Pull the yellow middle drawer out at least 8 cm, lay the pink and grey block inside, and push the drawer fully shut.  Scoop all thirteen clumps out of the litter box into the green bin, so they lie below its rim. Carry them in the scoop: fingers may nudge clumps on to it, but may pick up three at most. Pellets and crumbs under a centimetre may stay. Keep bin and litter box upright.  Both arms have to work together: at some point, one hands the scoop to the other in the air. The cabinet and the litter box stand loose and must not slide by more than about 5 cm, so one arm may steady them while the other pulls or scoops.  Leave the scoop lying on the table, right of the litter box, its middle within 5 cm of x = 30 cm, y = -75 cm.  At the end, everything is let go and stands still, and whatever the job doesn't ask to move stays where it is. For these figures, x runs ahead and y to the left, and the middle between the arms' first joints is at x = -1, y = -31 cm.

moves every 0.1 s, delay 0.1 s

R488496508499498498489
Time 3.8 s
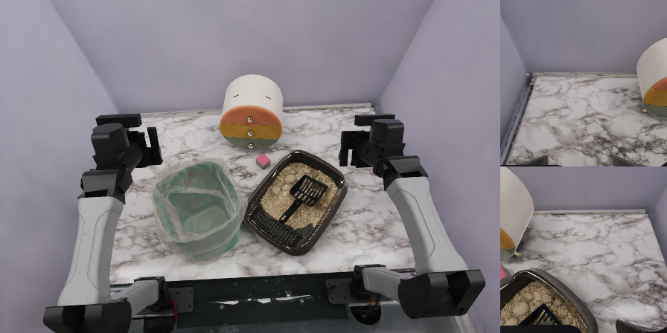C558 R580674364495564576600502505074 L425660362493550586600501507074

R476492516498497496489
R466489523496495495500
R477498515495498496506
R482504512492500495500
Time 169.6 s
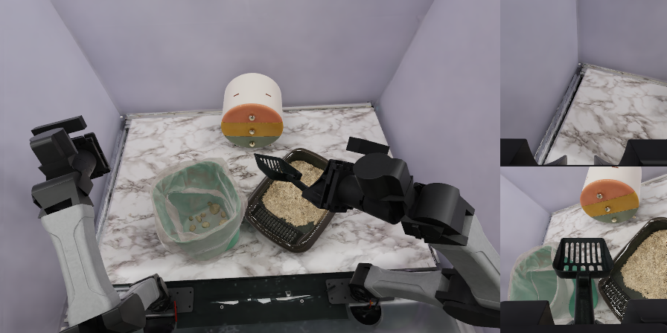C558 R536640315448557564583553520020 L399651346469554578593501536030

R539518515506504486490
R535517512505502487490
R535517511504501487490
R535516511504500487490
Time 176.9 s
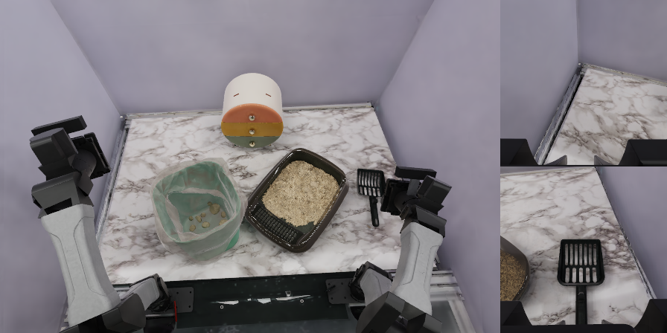C558 R611699337511567573599499486041 L399651346469554578593501536030

hold
hold
hold
hold
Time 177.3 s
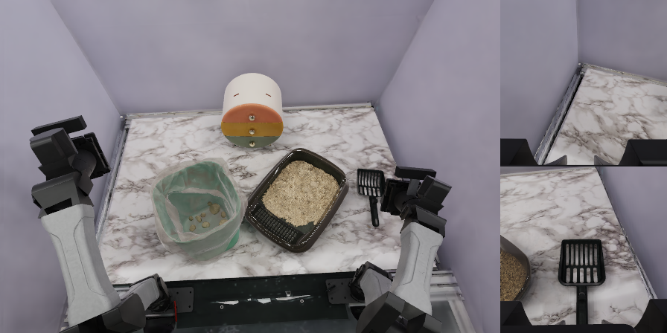C558 R611699337510567573599499487041 L399651346469554578593501536030

hold
hold
hold
hold
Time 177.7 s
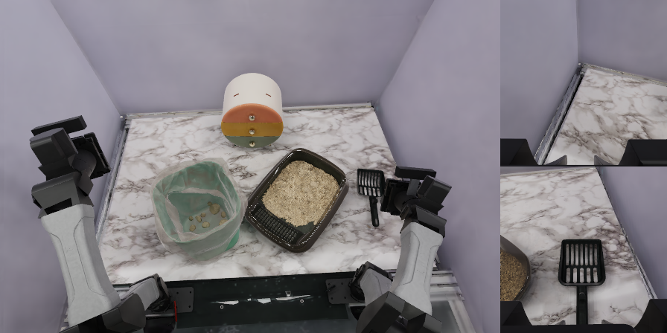C558 R611699337510567573599499487041 L399651346469554578593501536030

hold
hold
hold
hold
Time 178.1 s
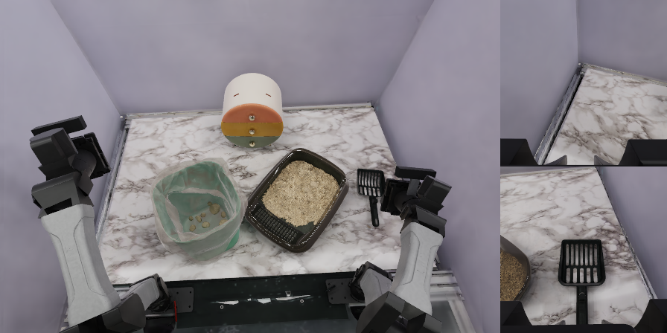C558 R611699337510567573599499487041 L399651346469554578593501536030

done
